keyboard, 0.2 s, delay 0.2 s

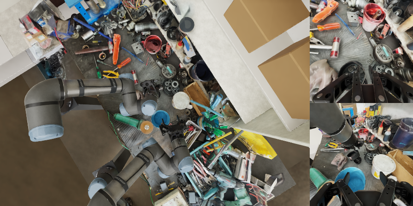R 74 1076 -53, -21 66 72, 97 6 23, 87. L -23 1166 150, 6 87 49, 95 -20 24, 30. Camera 1261, -1 100 3, 100 1 0

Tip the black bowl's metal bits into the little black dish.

L> d1 f4 x1
